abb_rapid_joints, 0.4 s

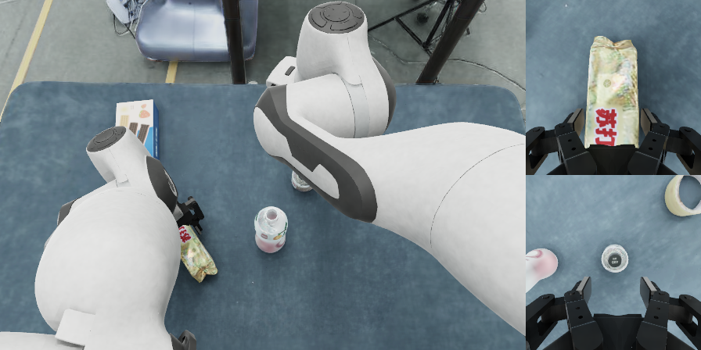R joints 8 15 8 -113 -3 127 -85, 579 -88 196, 0 0 -100, 85 -53 0, 55. L joints 122 -27 -127 -137 -46 126 129, 414 187 36, -27 -22 -94, -62 79 0, 66. Camera 215 -7 867, 40 2 -92, 2 -100 -1
T_ROB_R: MoveAbsJ [8.1,14.9,8.0,-112.8,-2.5,127.2,-85.3], vmax, fine, tool0;
T_ROB_R: g_MoveTo 55.5;
T_ROB_L: MoveAbsJ [121.9,-27.4,-127.1,-136.7,-46.1,126.4,128.5], vmax, fine, tool0;
T_ROB_L: g_MoveTo 66.3;

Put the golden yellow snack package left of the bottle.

T_ROB_R: g_MoveTo 55.7;
T_ROB_L: MoveAbsJ [119.8,-25.5,-124.7,-137.1,-44.0,125.9,126.7], vmax, fine, tool0;
T_ROB_L: g_MoveTo 85.0;
